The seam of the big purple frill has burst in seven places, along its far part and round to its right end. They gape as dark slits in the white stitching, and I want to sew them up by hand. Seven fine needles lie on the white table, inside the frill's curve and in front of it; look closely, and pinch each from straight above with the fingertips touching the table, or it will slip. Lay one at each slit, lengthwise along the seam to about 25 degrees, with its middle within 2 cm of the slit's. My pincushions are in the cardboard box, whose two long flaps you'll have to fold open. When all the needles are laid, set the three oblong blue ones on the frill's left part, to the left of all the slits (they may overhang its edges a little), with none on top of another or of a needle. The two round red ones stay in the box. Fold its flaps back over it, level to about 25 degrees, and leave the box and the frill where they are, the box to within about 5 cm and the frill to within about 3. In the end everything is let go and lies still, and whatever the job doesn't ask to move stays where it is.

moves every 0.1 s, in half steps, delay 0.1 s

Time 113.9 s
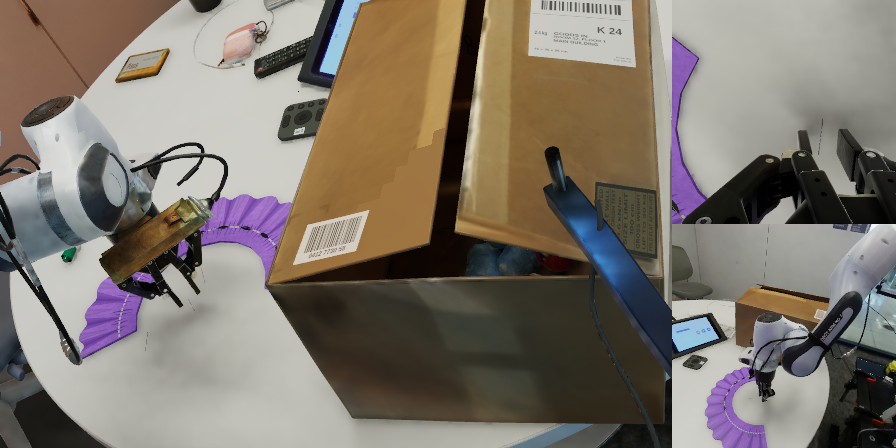C543 R357711447500600497415498447027e365566364

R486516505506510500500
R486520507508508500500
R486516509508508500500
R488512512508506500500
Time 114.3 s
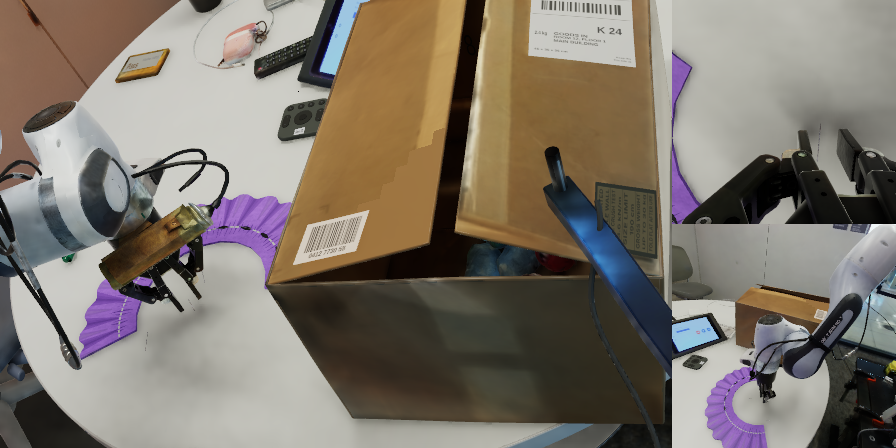C543 R357713446500600497414498450027e365567365

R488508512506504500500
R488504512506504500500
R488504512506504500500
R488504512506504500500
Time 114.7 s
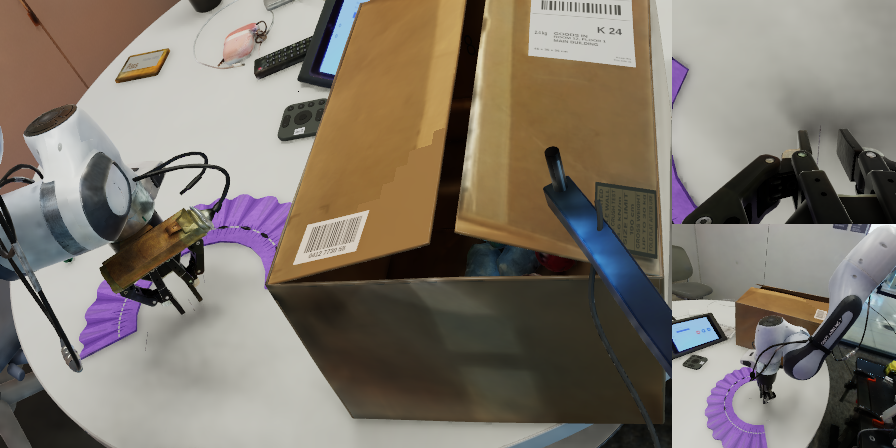C543 R356714447500600497413499450027e365567365

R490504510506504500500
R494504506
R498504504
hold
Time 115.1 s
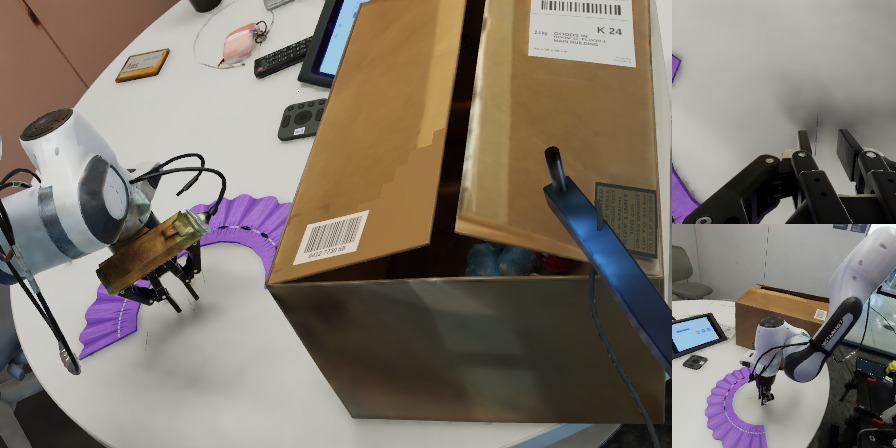C543 R355714448500600499412499452027e364567365

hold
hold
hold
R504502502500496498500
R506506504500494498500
